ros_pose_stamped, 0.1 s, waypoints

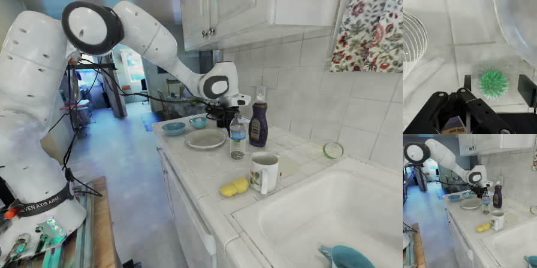R 716 -49 39, 14 -3 -99, 20 98 0, 60. Camera 217 -602 376, 46 80 -38, 85 -52 -7
pose: {position: {x: 0.7156, y: -0.0492, z: 0.0394}, orientation: {x: 0.098, y: 0.992, z: -0.006, w: 0.073}}
gripper: {position: 0.0605}

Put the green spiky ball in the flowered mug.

pose: {position: {x: 0.7263, y: -0.0510, z: 0.0261}, orientation: {x: 0.098, y: 0.992, z: -0.006, w: 0.081}}
gripper: {position: 0.0601}
